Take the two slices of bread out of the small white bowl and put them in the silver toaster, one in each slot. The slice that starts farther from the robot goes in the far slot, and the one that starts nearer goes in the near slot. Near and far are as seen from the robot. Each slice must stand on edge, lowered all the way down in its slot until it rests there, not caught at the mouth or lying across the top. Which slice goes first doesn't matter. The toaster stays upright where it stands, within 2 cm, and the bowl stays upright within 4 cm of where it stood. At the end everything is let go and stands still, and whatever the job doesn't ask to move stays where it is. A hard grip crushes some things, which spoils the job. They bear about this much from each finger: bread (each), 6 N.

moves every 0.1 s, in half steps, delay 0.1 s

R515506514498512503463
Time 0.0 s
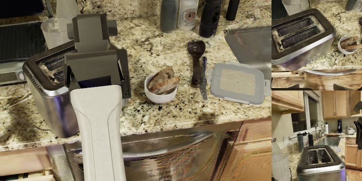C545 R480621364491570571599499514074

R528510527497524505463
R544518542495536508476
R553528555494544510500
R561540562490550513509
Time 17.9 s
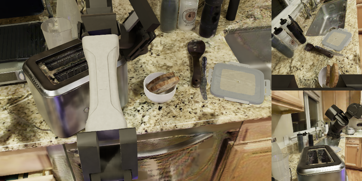C545 R506623410568547556542539418025

R540608511482510533500
R538602507481510526500
R525596506480506521500
R513582501482504517500
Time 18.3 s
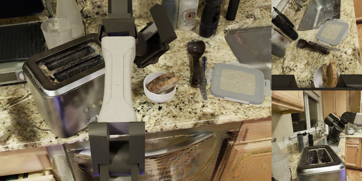C545 R514635413565557550532539414025

R510568499485504512500
R508556498486502508500
R513552499485504505500
R516552501486504503500
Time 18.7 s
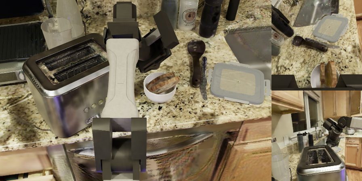C545 R515641415564560548531537412025

R517548499487504501500
R519542493486504500500
R519538493487504499500
R521542497487504499500
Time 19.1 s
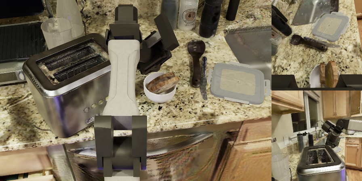C545 R516644417565561546530535411025

R520538491487504499500
R520530491489504498500
R516522489491504499500
R516520489491502499500
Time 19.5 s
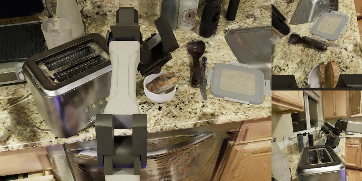C545 R516647417565561545530533411025

R516520489491502499500
R516520489491502499500
R514520490491502499500
R508520491493502500500
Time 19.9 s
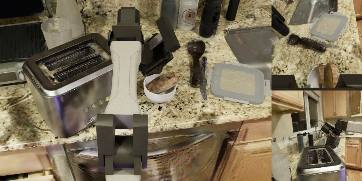C545 R518647417566561544530533410025

R500520493493500500500
R497518493493500500500
R498510496
R498506496
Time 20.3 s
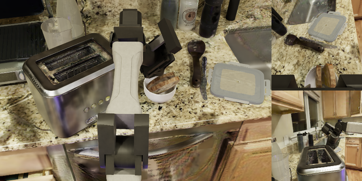C545 R519649416566562542529531409025

R498502496
hold
hold
hold
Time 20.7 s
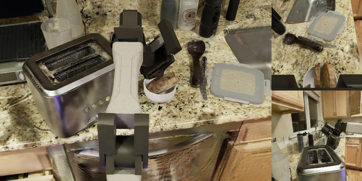C545 R519650416566563541529529409025

R499496502
R499496502
R501494503
R501494503
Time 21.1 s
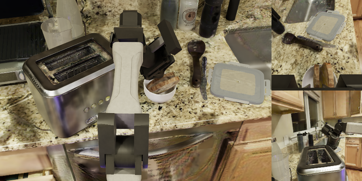C545 R519650415566563541529529409025

R501494503
R518514509502498504500
R533530516502496504500
R538538519501496506500
R535532527505494508500
R524518536509492508500
R516524538507490507500
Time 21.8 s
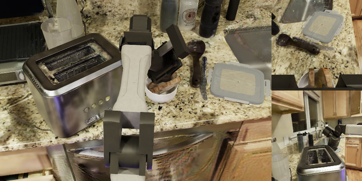C545 R525654416566564539528527408025

R512530538505490508500
R508528533505490508500
R505528529503492507500
R504530528501492506500
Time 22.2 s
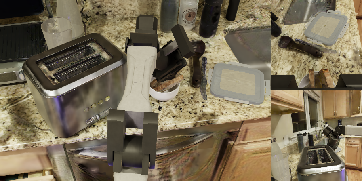C545 R528655419565564541529530409025

R504532528500494507500
R504534528499494506500
R504536524499494506500
R499536513496492507500
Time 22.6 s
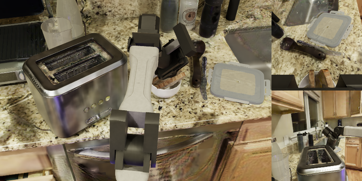C545 R529656422565562543529532410025

R497536508493492507500
R496536507493492507500
R496534507493494507500
R495534504493494507500
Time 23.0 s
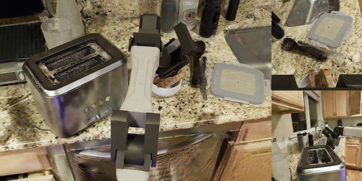C545 R530656423565562544529533410025

R493536503493494507500
R494534499491494506500
R494532499492494505500
R494532499492496505500
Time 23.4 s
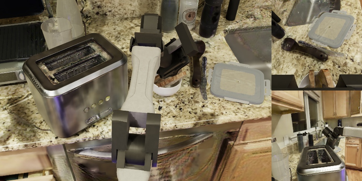C545 R530656424564563544529533410025

R493530496493496503500
R493528493491496504500
R492528490489496503500
R490526486489498503500
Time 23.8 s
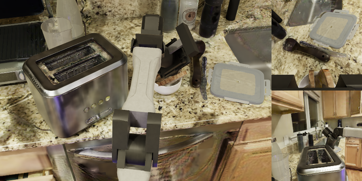C545 R530657425564562546530535411025

R490526486489498503500
R490526486489498503500
R490526486489498503500
R490526486489498503500
R498508492494498501500
R506490499500500500500
R512482507505488503500
R518474516510476506500
R516476512510480506500
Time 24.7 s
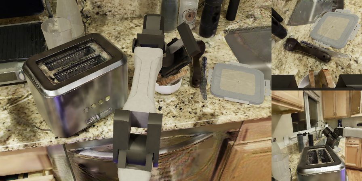C545 R531657426562562548532536412025

R510474504507486504500
R498476499504492500500
R493476496
R495476492
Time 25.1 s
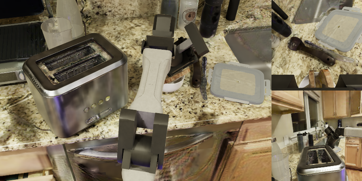C545 R533657428556563554536540416025

R495476490
R496476491
R500476493
R501476494
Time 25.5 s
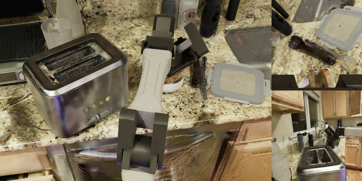C545 R533657428555563555537540416025

R501478494
R501478494
R503478495
R505480496
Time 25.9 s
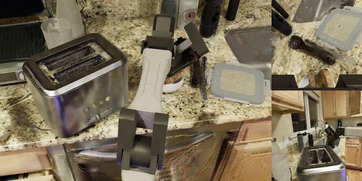C545 R533656428555563555538540416025

R504482498
R504482500
R504484500
R505484503
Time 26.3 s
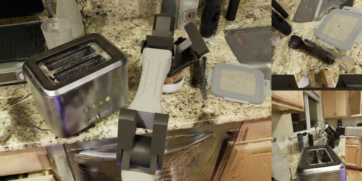C545 R533656427555564554538539416025

R505484503
R502486504
R502488504
R502488504
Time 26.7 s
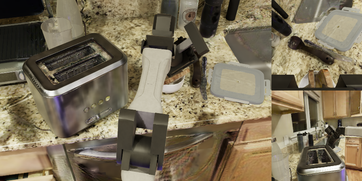C545 R533656427555563554537539416025

R502488504
R500490504
R499494506
R499494506
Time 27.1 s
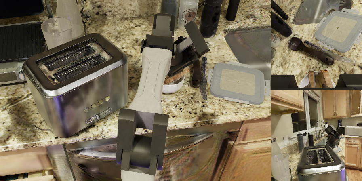C545 R533655427556563554537539416025

R500494504
R500496504
R500496504
R499496506
R500496504
R498502503
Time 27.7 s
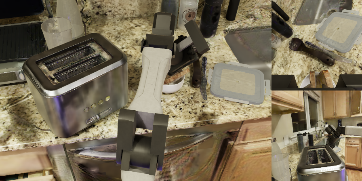C545 R533653427556562555537540416025

R499508502
R499508502
R500504507500498500500
R501500513504498498500
R502502515503496495500
R503506518503494495500
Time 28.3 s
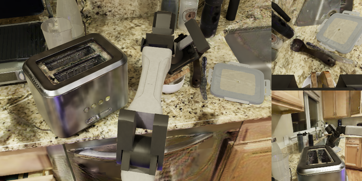C545 R533652427556561556537541417025

R504510519500492493500
R506516518498492492500
R504522519496490491500
R506526520496490491500
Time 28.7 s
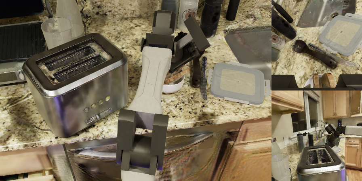C545 R534651428557559558541541418025

R506534520494492491500
R506540518493492493500
R502544515492494495500
R504544517493496496500
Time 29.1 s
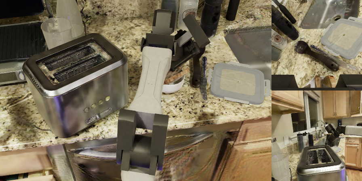C545 R534650429557557559545539420025

R502544515494496499500
R503546514494498499500
R503546514494498499500
R501546513493498500500
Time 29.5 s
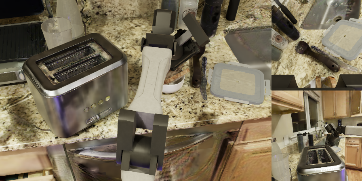C545 R535650430557556560546539420025

R503548511493498500500
R501544506493498500500
R499524502
R497504501
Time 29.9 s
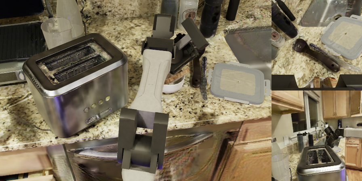C545 R535656431557558559546536419025

R499496502
R498494499
R498496499
R498496499
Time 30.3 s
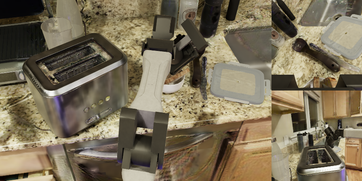C545 R535656432557557559547537419025

R499496497
R499496497
R498496496
R497496498
R499496497
R499494497
R499494497
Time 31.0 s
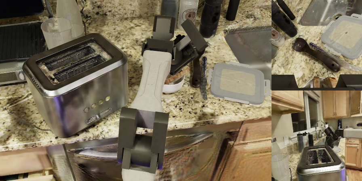C545 R535656432557558559547537419025

R501492506
R503490511506500499500
R504494517507498497500
R504510519
R505516522
R505522522502498497500
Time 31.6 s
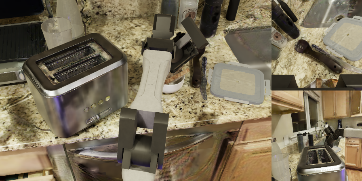C545 R535654433557556561547538421025

R505524522
R504526524
R504530524
R505534522
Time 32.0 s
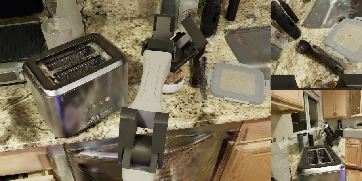C545 R535655434557554562548538421025

R506532520499498497500
R504520519
R504510517
R502512515
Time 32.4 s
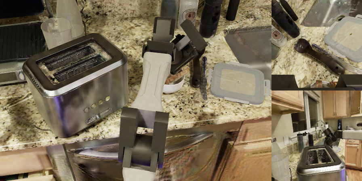C545 R535658435557555561549537421025

R501514513
R501516513
R504516512
R503516511
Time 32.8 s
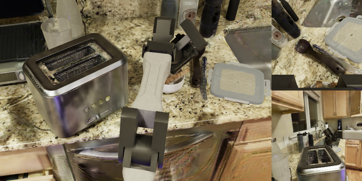C545 R536658436557554562549538422025

R502512508
R500502504
R502494501
R500494500
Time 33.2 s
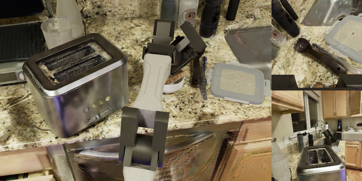C545 R536660437557554562550537422025

R500494500
R500494500
R500494500
R500496500
R500496500
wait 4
R501500498500500500495
R502500497500500500495
R502500497500500500495
